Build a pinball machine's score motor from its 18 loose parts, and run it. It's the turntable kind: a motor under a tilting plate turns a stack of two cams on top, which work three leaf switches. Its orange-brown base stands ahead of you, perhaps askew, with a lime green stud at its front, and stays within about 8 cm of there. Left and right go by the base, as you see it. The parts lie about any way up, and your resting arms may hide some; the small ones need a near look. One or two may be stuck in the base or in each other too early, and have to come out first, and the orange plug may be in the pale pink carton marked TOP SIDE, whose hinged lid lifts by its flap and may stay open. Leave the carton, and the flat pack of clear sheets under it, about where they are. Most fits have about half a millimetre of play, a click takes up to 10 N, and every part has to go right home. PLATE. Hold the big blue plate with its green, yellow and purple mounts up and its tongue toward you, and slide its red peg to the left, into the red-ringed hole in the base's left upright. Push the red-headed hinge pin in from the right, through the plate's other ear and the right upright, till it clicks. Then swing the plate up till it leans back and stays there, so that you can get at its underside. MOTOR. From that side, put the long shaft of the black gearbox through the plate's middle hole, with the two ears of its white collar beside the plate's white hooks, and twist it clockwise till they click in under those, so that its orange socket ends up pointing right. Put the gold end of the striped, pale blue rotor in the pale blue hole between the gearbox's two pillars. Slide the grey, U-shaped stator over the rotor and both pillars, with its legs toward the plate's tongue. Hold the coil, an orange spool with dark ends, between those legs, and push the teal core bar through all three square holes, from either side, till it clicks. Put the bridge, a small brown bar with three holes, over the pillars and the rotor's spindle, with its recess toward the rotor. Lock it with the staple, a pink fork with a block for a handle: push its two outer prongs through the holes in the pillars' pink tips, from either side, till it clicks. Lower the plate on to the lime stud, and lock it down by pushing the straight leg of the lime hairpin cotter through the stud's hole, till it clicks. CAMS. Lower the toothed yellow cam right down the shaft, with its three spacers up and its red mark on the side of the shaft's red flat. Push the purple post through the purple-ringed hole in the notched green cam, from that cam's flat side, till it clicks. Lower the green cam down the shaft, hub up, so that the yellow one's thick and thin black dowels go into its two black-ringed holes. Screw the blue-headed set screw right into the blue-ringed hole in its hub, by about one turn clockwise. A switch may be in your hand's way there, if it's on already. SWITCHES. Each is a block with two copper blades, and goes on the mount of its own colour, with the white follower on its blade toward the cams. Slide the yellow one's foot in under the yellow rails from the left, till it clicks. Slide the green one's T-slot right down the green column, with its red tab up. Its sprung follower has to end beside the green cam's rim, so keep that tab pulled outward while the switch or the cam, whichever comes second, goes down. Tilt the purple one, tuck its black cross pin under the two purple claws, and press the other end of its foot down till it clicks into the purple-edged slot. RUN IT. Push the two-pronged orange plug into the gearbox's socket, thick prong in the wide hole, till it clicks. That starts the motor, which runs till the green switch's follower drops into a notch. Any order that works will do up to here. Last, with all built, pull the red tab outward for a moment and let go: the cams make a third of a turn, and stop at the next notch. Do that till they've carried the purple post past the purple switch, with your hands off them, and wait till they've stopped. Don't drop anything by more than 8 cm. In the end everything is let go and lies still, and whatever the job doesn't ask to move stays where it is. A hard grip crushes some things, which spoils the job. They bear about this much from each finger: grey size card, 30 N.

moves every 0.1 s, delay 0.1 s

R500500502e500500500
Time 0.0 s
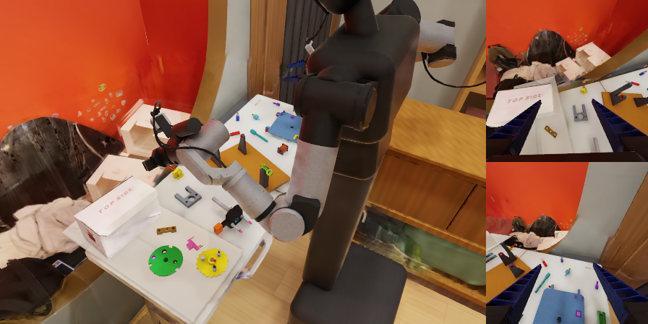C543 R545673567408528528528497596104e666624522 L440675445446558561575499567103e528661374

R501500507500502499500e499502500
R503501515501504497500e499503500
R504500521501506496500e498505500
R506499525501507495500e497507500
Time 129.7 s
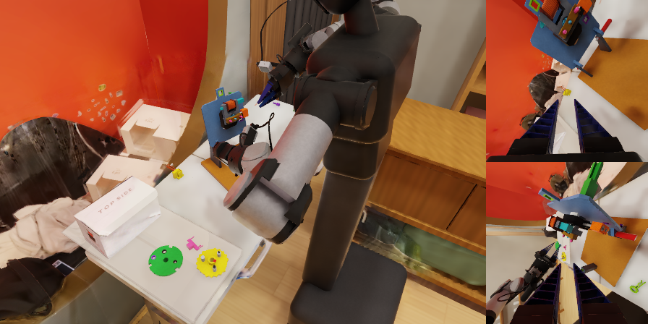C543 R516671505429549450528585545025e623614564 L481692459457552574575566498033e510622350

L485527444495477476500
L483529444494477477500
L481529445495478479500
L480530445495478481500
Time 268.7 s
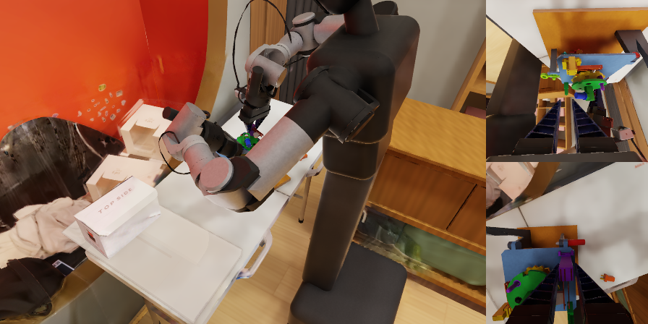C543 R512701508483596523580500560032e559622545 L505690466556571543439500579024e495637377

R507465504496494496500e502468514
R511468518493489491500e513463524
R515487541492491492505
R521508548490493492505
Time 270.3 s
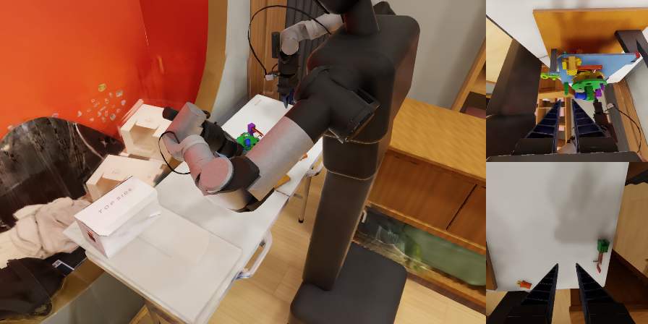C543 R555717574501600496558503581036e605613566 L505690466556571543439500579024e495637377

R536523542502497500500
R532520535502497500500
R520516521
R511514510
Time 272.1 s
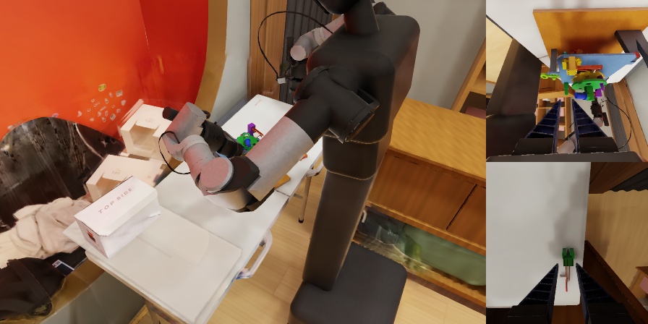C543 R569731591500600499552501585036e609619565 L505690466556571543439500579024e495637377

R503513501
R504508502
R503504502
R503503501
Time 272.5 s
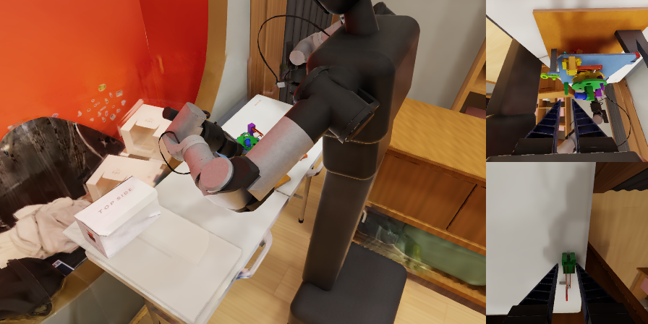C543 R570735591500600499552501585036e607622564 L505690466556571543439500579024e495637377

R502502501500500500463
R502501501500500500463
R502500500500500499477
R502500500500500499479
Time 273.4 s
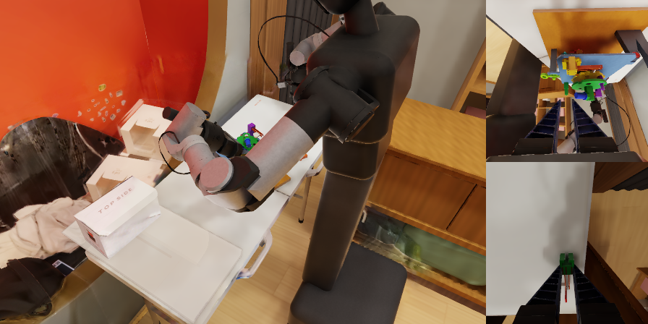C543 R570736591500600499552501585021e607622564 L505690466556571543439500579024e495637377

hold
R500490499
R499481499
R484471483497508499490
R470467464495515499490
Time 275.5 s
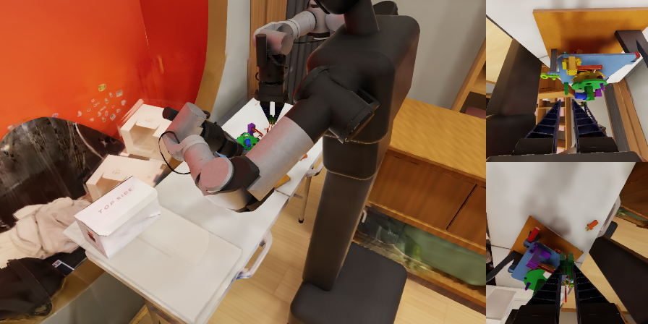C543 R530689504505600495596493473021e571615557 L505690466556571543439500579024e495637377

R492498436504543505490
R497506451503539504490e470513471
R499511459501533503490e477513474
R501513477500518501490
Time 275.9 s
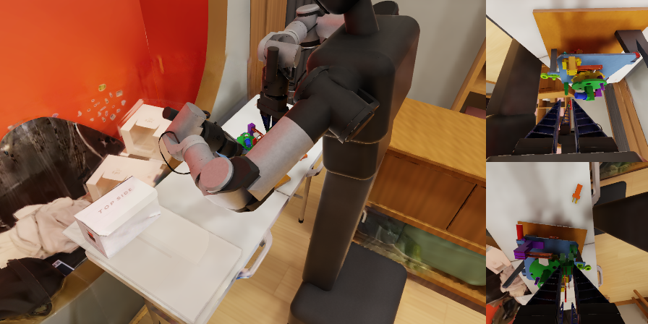C543 R527690485499600499568499427021e560619548 L505690466556571543439500579024e495637377

R500512492500506501490
R499507499
R501502499
hold
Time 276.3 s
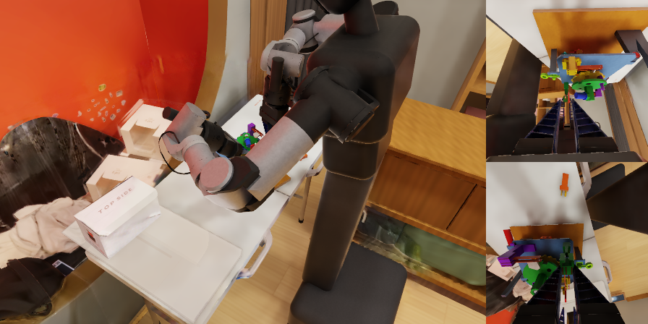C543 R527694481498600499560500420021e558622544 L505690466556571543439500579024e495637377

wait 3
R498500499499500502490
R498500499497499504490
R499501500498499502490
R500502500
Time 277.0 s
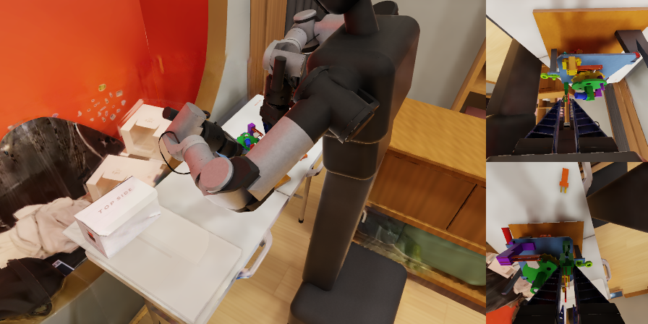C543 R527694481495600497560500420021e560622545 L505690466556571543439500579024e495637377

R499503499
R500505499
R500506499
R500506499
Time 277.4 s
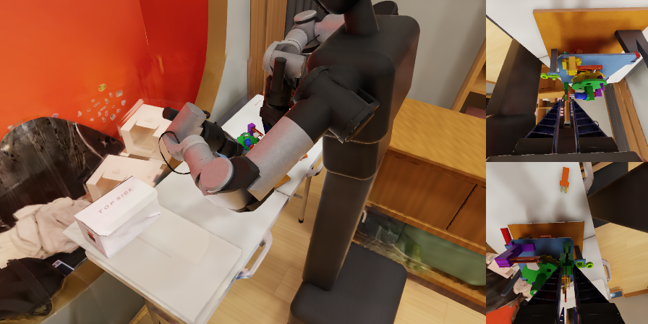C543 R527695481495600497560500420021e560623546 L505690466556571543439500579024e495637377

R500507500
R500507500
R501507500
R501507500
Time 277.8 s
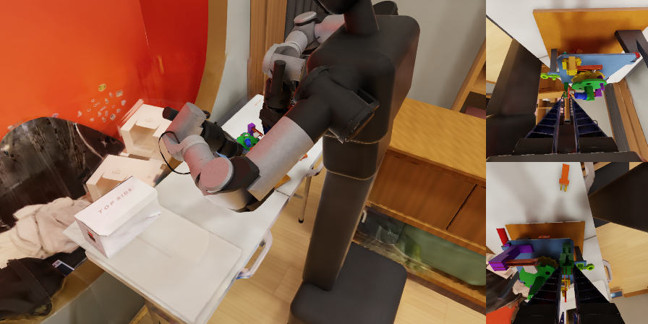C543 R527698481495600496560500420021e560624546 L505690466556571543439500579024e495637377

R501505500
R501502500
hold
hold
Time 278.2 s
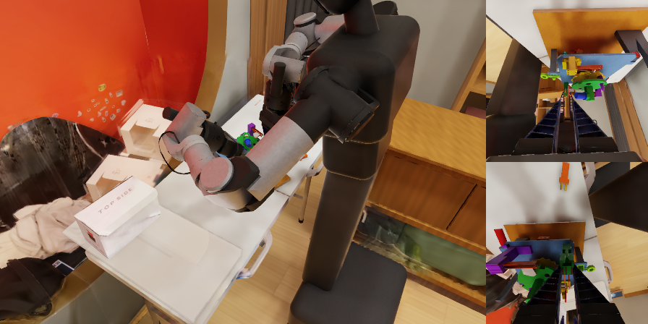C543 R527699481495600496560500420021e561624545 L505690466556571543439500579024e495637377

L502502502
L504505504
L508509506
L510512507499501500500
L511513507
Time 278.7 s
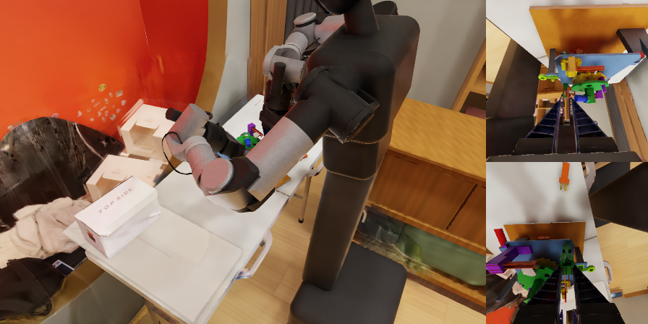C543 R527699481495600497560500420021e561625545 L507692468556571543439500579024e495639378

L509512508
L509511504
L511509501
L511505496
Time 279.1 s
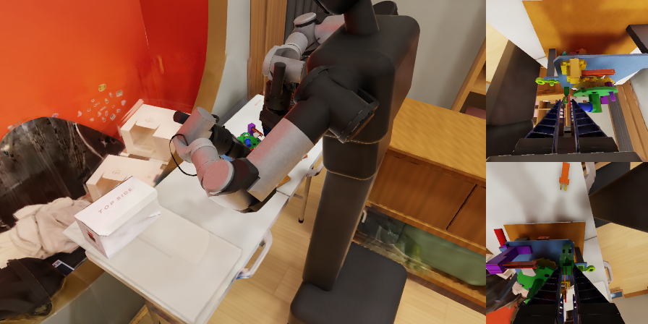C543 R527699481495600497561500420021e561625545 L511697470556571543440500580024e497641379

L510502493
L507501493
L505500495
L502500497
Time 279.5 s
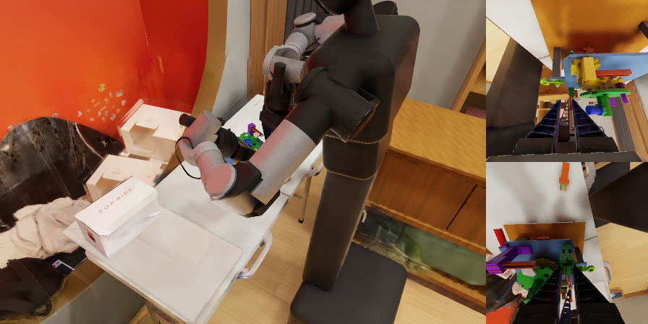C543 R527699481495600497561500420021e561625545 L515698468556571542440500580024e498642377

hold
hold
hold
R500503500
R500506500
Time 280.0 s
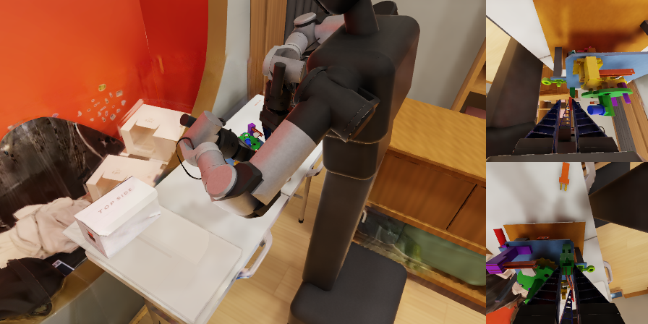C543 R527699481495600497561500420021e561625545 L515698468556571542440500580024e498642376

R500505500
R500505500
R500506500
R500505500
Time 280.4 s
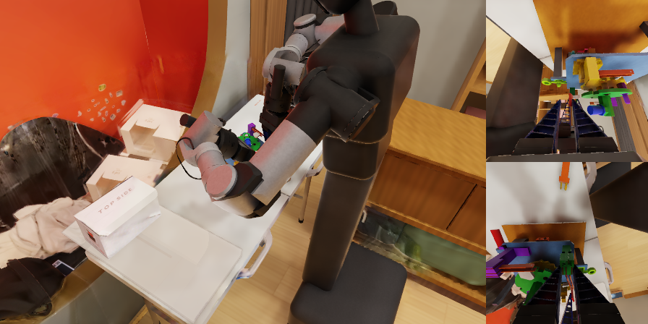C543 R527701481495600497561500421021e561626545 L515698468556571542440500580024e498642376

R500502500
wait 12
L497500502
L494500504
L494499505
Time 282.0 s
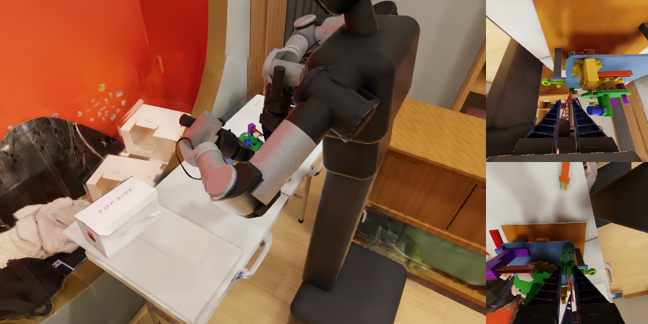C543 R527702481495600497561500421021e561626545 L514698468556571542439500579024e498642377

R500500500 L495499506
R500500500500501500514 L497500504
R500500500500501500512 L499500502
R500500500500500500510
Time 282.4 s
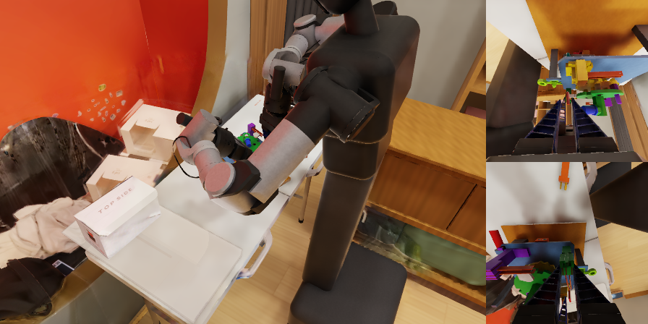C543 R527702481495600497560500420027e561626545 L512698469556571543439500579024e497642379

R498499498
R498499499
R498499499
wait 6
R500493500 L498497499
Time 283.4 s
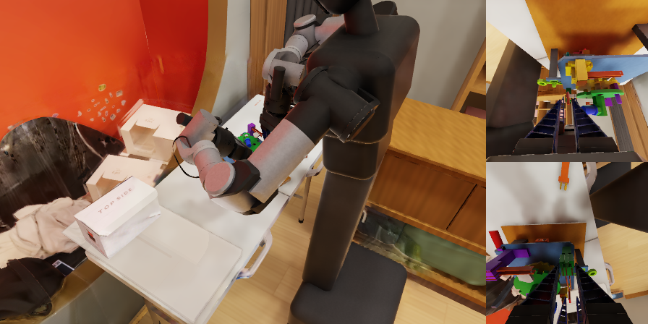C543 R527702481495600497560500420033e561626545 L512698469556571542440500580024e497642379

R501485500 L496494497
R502477503498493502500 L492491495
R502473506495486504500 L490489494
R505482515495476507500 L489489494
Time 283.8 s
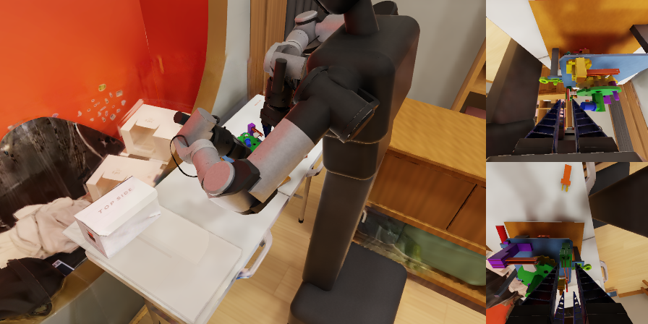C543 R528695481494600494567499425033e563622548 L511696468557571542440501580024e497641378

R508493522496468510500 L488489495
R517504529500466510500 L488491497
R522510531503466510500 L489492498
R530519532507463508500 L492495499
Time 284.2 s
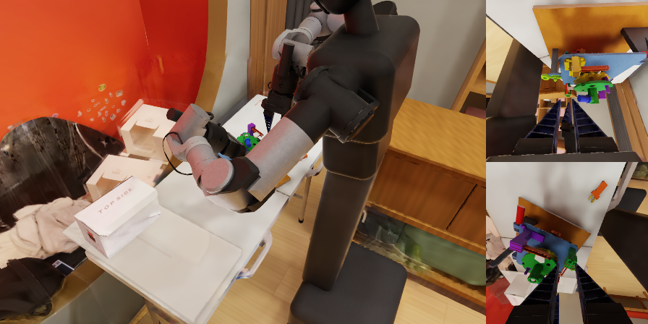C543 R531693491484598486593510465033e577616559 L507692466557571542440500580024e495638378

R535525533510460508500 L493496499
R540529528510459506500 L496498499
R543532523510458505500 L498499500
R541532516509458506500e532503505
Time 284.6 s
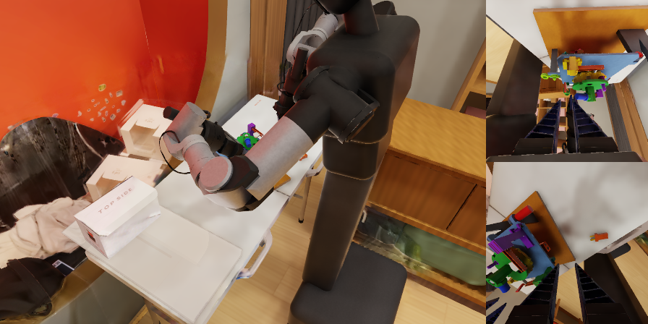C543 R544702503479597488593523527033e592613565 L505690466556571542440500580024e494637378

R541532512508458505500e530505503
R538531507507458506500
R535531505507459508500
R531529503507460510500
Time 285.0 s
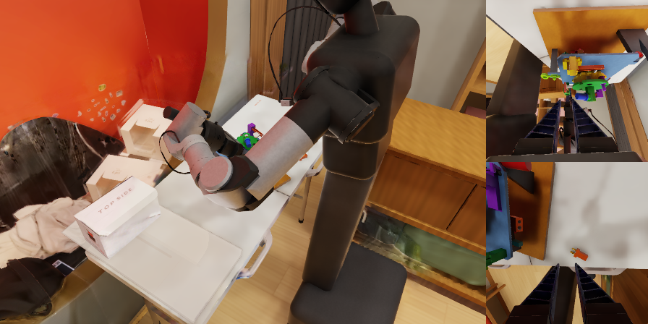C543 R557715508475596486554526580033e603614566 L505690466556571542440500580024e494637378

R528527501507460512500
R523523503509461514500
R521520505511462516500
R517514506510469514500e533506494
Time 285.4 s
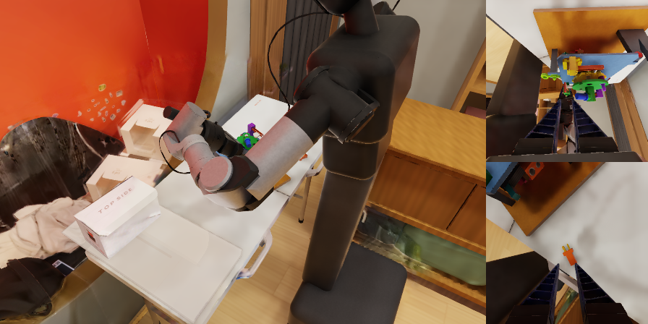C543 R564724509464591480491518598033e612616566 L505690466556571542440500580024e494637378

R516511507510475512500e532505494
R505509506507485509500
R503510502504491505500
R500506500502496502500
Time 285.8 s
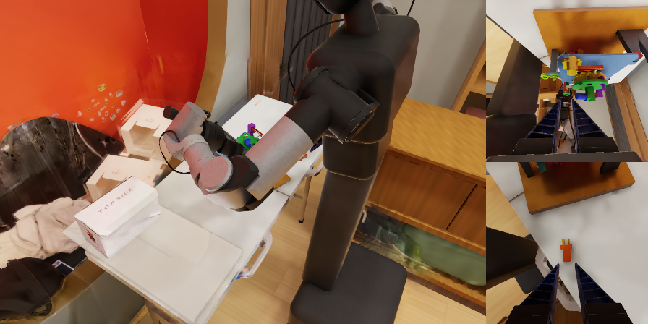C543 R567729512456587478459502591033e621618564 L505690466556571542440500580024e494637378

R502502500
Re505501499
Re505501499
hold
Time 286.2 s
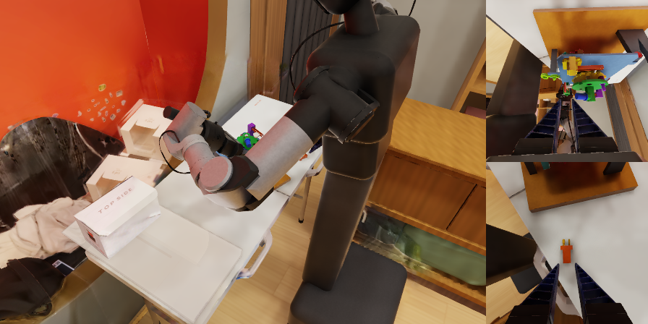C543 R567729511456587478456500590033e621619563 L505690466556571542440500580024e494637378

R502500500
hold
hold
hold
hold
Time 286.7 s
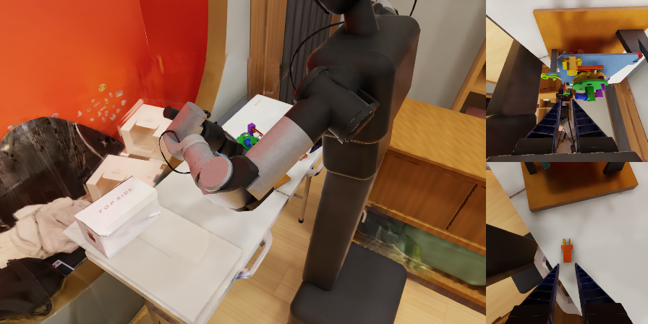C543 R568729511456587478457501590033e622619563 L505690466556571542440500580024e494637378

hold
R498505499
R496510498
R494513496
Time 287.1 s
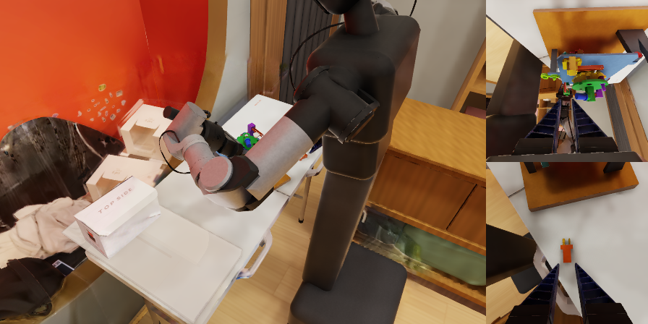C543 R567731511456587478457500590033e621620563 L505690466556571542440500580024e494637378

R493514496
R494511497
R496507499
R498504499
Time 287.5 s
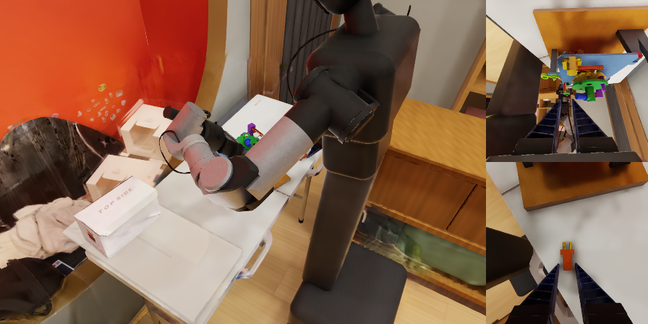C543 R565735510456587478457500590033e619625562 L505690466556571542440500580024e494637378

R498502499e504504498
R499501499500500500467e505503498
R499500499500500501467
R500500499500500500481
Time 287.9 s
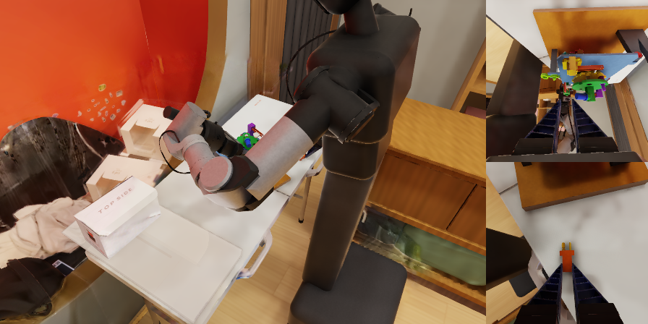C543 R565736510456587479457500590018e620626561 L505690466556571542440500580024e494637378

R500501499500500500483
R500500499500499500483
R500500499500500500483
hold
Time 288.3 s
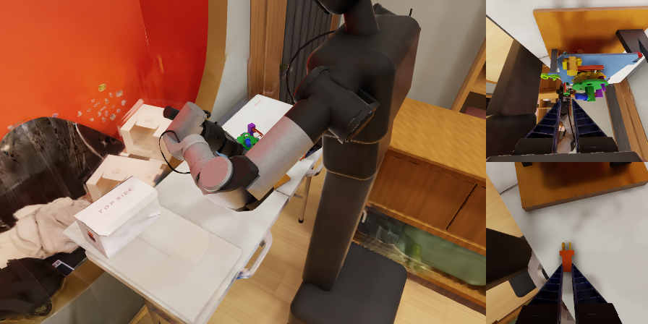C543 R564736510456587479456500590017e620626561 L505690466556571542440500580024e494637378

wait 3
R496491500499497500490
R493482501499495500490
R478475505501494501490
R468474503500493500490
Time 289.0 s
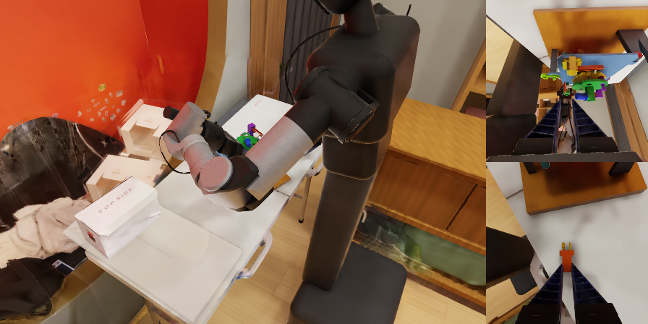C543 R562732510457587476453501588017e617622563 L505690466556571542440500580024e494637378

R459475504500492501490
R458479506501492501490
R462484504501493501490e474488503
R466487503500494501490e479492501
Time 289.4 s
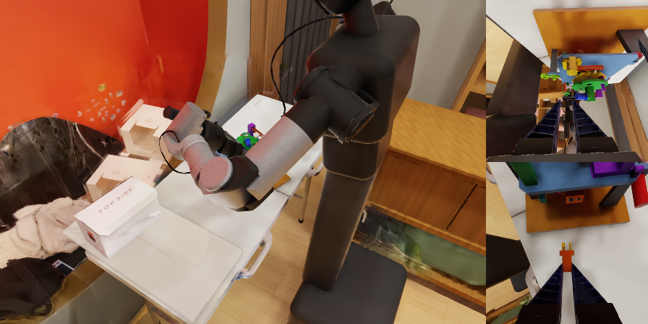C543 R548723511460587472444502583017e605614566 L505690466556571542440500580024e494637378

R475490500500495501490
R480492500501495502490
R493497499500497500490
R497499501
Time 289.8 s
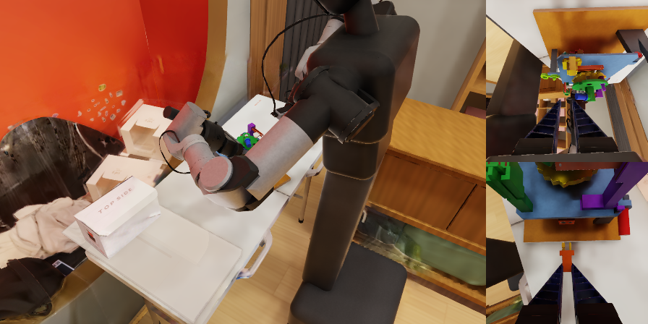C543 R539719511462587469438501579017e598612566 L505690466556571542440500580024e494637378

hold
hold
hold
R496498497
R492497493
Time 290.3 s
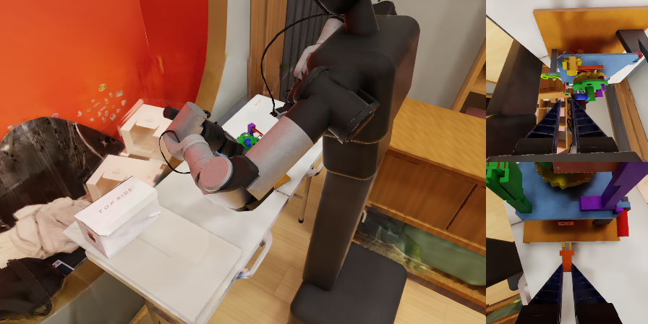C543 R538719511462587469438501578017e597612566 L505690466556571542440500580024e494637378

R487495490500501501490
R485494489e497509498
R488495491e500508498
R493496494499500501490
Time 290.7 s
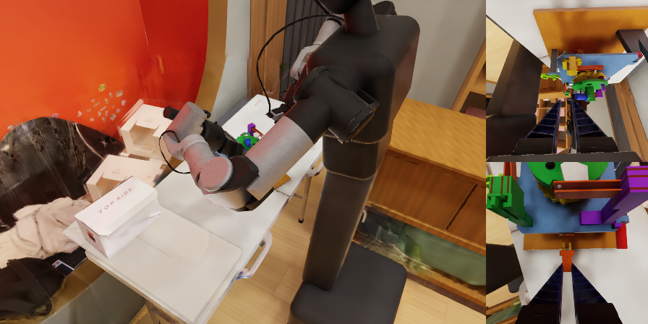C543 R534718507462587469438501579018e594614565 L505690466556571542440500580024e494637378

R496498497
R498499499
hold
hold
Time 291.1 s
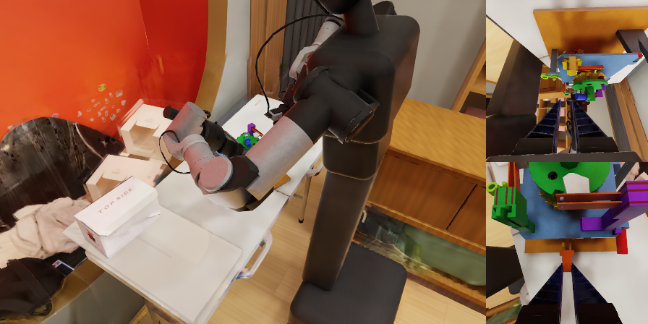C543 R533717506461587468438501579018e594615565 L505690466556571542440500580024e494637378

hold
R497499499
R496498498
R496498497
R495499497
R495499497
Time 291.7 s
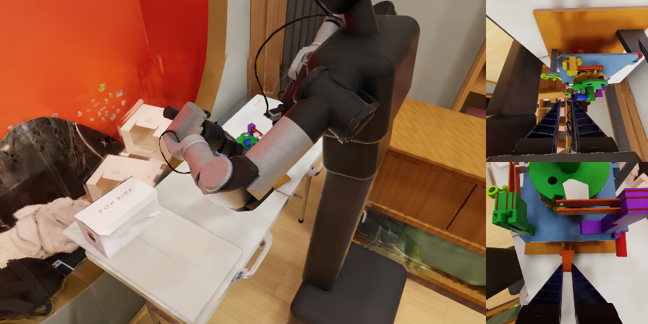C543 R531717505461586468438501578018e593615565 L505690466556571542440500580024e494637378

R495498497
R497498498
R498499499
R498499499
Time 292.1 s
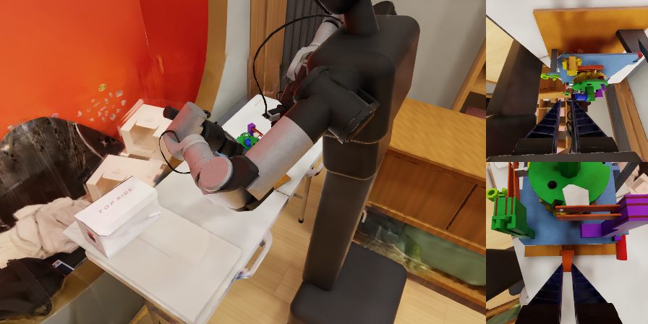C543 R530717505461587469438501579018e592616565 L505690466556571542440500580024e494637378

R498499499
R499499499
R499499499
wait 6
R498499499
R496499497
R495499497
R495500497
R495500498
R494499497
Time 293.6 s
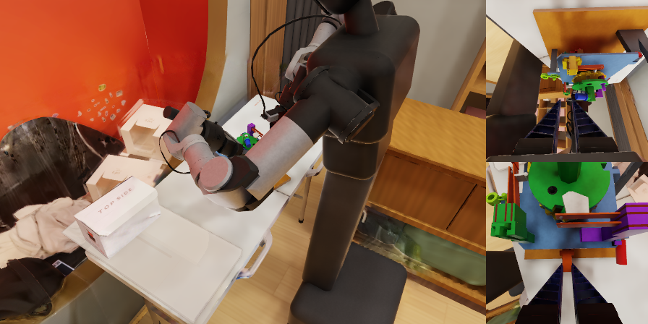C543 R529717503461587469438501579018e590616564 L505690466556571542440500580024e494637378

R496499499
R498499500
R498499500
R498499499
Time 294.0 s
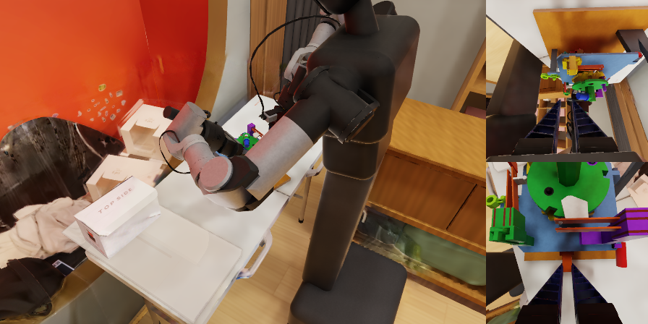C543 R528717503461587469438501579018e589616564 L505690466556571542440500580024e494637378

R498499499
R498499499
R498499500
R498499500
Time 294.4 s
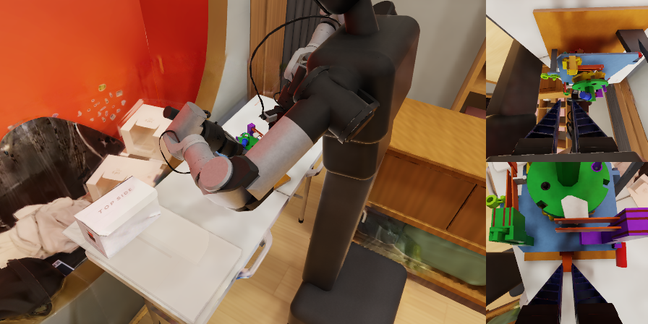C543 R528717503461587469438501579018e589616564 L505690466556571542440500580024e494637378

R499499499
R499499499
R499499499
R499499499
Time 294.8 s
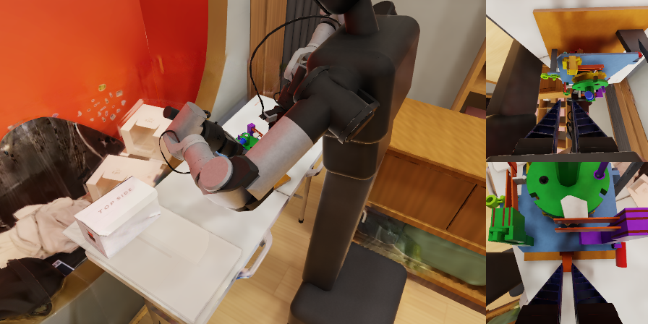C543 R528717503461587469438501579018e589616564 L505690466556571542440500580024e494637378

R499499499
R499499499
R499499499
R499499499
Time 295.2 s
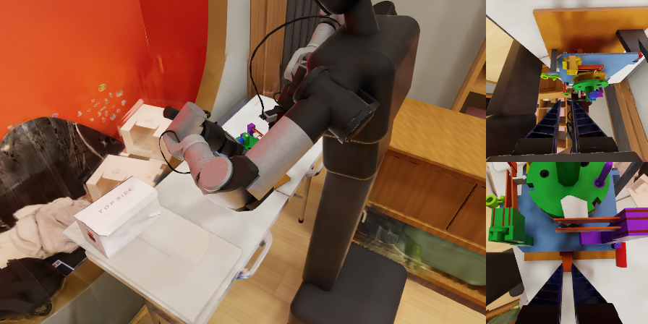C543 R528717503461587469438501579018e589616564 L505690466556571542440500580024e494637378

R499499499
R499499499
R499499499
R499499499
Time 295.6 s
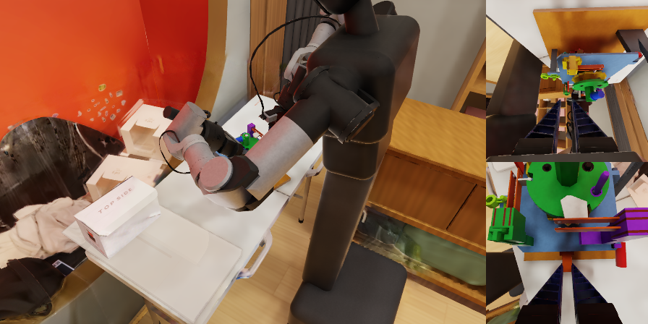C543 R528717503461587469438501579018e589616564 L505690466556571542440500580024e494637378

R499499499
R498499499
R498499498
R498499498
R498498498
R498498498
R498498498
R498498498
R498498498
R498498498
R498498498
R498498498
R498498498
R498498498
R498498498
R498498498
R499499499
R499500500
R499500500500500500514
R499499499500500500513
R500499500500500500510
